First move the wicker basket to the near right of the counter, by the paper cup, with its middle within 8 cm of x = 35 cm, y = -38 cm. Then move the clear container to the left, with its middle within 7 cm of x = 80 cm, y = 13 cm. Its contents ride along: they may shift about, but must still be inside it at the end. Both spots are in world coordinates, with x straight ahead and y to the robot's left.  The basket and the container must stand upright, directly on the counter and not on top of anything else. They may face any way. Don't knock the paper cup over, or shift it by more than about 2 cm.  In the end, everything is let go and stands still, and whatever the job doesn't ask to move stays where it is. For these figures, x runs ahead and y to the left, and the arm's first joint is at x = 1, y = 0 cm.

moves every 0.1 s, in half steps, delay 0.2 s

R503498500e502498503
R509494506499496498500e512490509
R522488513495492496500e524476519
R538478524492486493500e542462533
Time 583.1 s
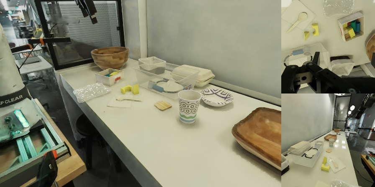C527 R447506438510591540444472578088e345440340

R556470538488480491500e563446551
R575466554484472489500e585432567
R590468570480466487500e606424586
R602474586478462487500e625422604
R614484602475458486500e640426621
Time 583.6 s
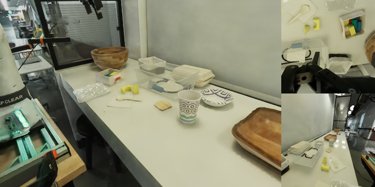C527 R452503440511592538438476574088e349436343

R623496618475454486500e651434637
R629510633474450485500e661448652
R634526647472446486500e667466665
R634544660472442486500e670488675
R631562669473440488500e671512679
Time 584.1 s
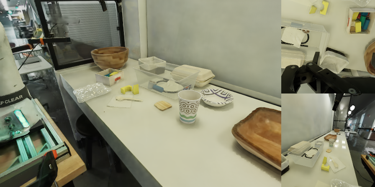C527 R468500456511595529420491559088e369424361

R625582674474440489500e666536683
R617602674476438488500e659558681
R607618674477438490500e649580676
R595632668480438490500e634600670
R583642662481440492500e621616659
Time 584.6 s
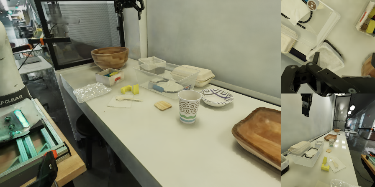C527 R489514486509598517403505523088e398426392

R571648652481442492500e607628647
R559650640484446492500e592636634
R548648624485450494500e577640620
R537640610488454494500e562638603
R530628595491458494500e550630587
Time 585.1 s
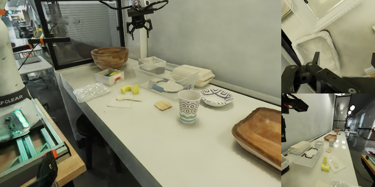C527 R498542511507599508401508487088e418444418

R524612579492462496500e540618570
R521592564495468496500e531604555
R517570550495476496500e523584540
R515542536498482497500e516560528
R514518525498488497500e508538517
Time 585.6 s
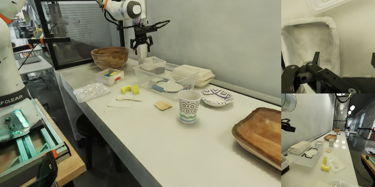C527 R500565524507600504406508466088e425463431

R512500516499492498500
R510492510
R506490505
R504492502
R502496499
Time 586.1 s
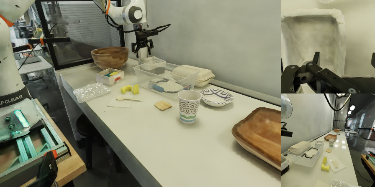C527 R502571528507600505409509460088e427470434

hold
hold
hold
hold
hold
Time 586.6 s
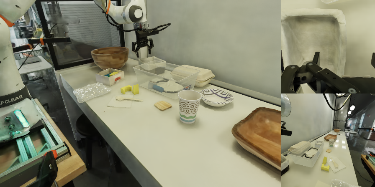C527 R502570528507600504409508458088e427471435

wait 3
R496512505
R494524509
R494548515
R493568520
R498578521502500499495
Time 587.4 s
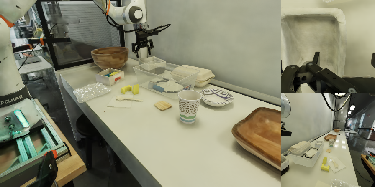C527 R501572529507600503410507458088e427472435

R504582522502500496495
R512568519504502495475
R514552519506502495479
R515532516506504495464
R515516514506504495474
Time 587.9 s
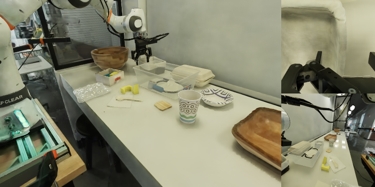C527 R499585530505600501410505456076e428479438

R514506512506504495460
R513502510506504495460
R512500509505504496460
R512502509505504496469
R510502507505504496478
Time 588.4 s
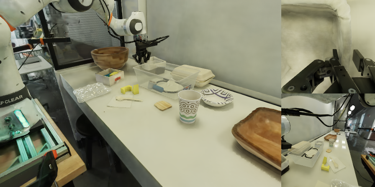C527 R500588531506600502410506456027e429482439

R508504504503504498488
R507506502503504498492
R507506502503502498492
R506506501503502498492
R504506499
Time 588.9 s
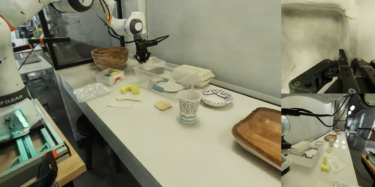C527 R500588532507600503410507457009e429483439

R503504498
R502504496
R502504496
R494494505
R484482512
R479454516
R474426519
R474384515
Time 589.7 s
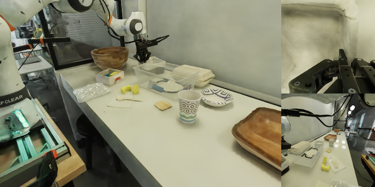C527 R501587532508600504410509458009e428482439

R476350508
R476328495495498504492
R476320488492498506492
R475338484492498506492
R472360483492498506492
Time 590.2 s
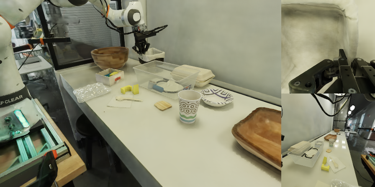C527 R500570537510599507410512459009e426476438

R472408483492498506492
R474446485492498506492
R475472486494498505492
R475482486494498505492
R476484485494498505492
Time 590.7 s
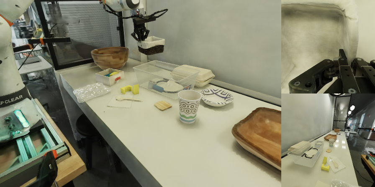C527 R500552537510599506410512459009e424469436

R476484485494498505492
R479482488494498505492
R486482491
R491484494
R498490497
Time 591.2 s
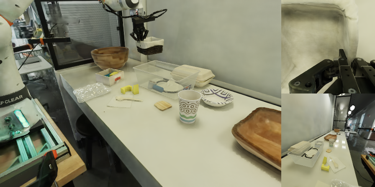C527 R498551536508600504410509458009e424469436

hold
hold
R502506499
R503506500
R503506500
